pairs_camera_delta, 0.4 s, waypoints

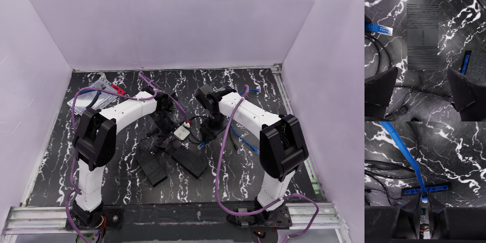R 100 74 858, 5 52 85, 63 64 -43, 10. L -19 96 847, 55 77 32, -65 63 -42, 86. Camera 843, 0 -53 -84

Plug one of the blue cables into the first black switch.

R: position x=+3 y=+18 z=+20 rotation rx=-0.3 ry=-0.2 rz=+0.5 grip=-10 | L: position x=+5 y=+13 z=+17 rotation rx=+0.1 ry=+0.0 rz=+0.2
